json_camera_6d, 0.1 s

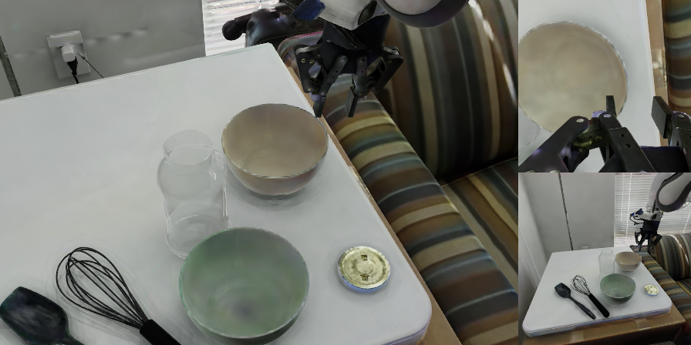R 100 -87 839, -12 69 71, 98 -2 18, 40. Camera 683, 0 -68 -74
{"arm": {"position": [0.100, -0.087, 0.839], "rotation": [-0.142, -0.723, 0.676, 0.983, -0.020, 0.185], "gripper": 0.040}}

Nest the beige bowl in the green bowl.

{"arm": {"position": [0.096, -0.070, 0.860], "rotation": [-0.141, -0.726, 0.673, 0.983, -0.019, 0.185], "gripper": 0.040}}
